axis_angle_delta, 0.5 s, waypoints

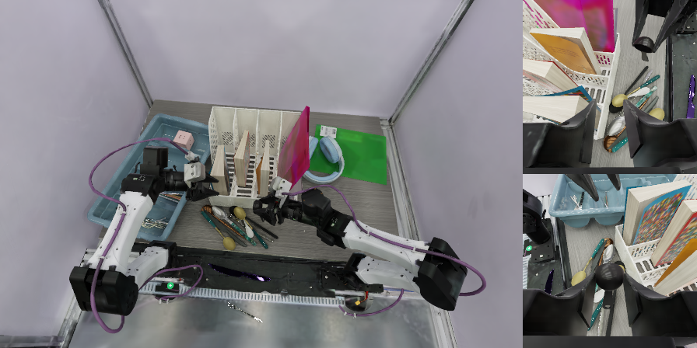R 163 16 202, 30 93 -20, 95 -31 -2, 37. L 201 154 238, 22 -93 -31, -98 -19 -11, 35. Camera -185 -2 978, 51 2 -86, 7 -100 2

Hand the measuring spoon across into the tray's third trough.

right position: -1.6 1.8 8.4; rotation: 0.89 -0.34 0.29 22.3; gripper: 2.7
left position: -4.7 -4.6 3.3; rotation: -0.73 0.00 -0.69 16.1; gripper: 3.5
